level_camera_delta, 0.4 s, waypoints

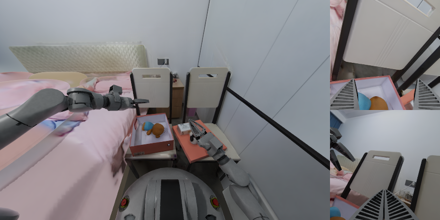R 160 409 433, -53 -30 79, 84 -33 43, 0. L -171 354 550, 48 52 71, 85 -49 -21, 119. Base. Camera 653, 0 59 81, 100 0 0

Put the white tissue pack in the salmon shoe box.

R521522479514519458500 L603510513505519519500 B500500500
